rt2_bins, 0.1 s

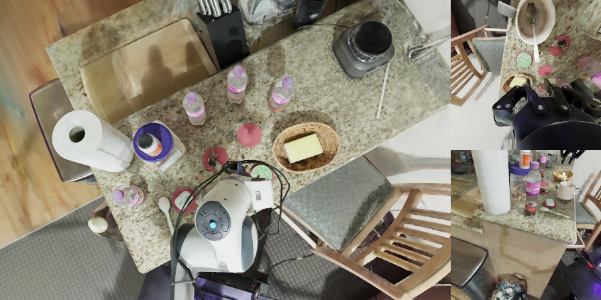R 585 35 183, 39 -17 -90, 44 90 2, 39. Camera 487 80 1079, 16 5 -99, 28 -96 0

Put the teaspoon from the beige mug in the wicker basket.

0 124 130 127 127 126 130 138
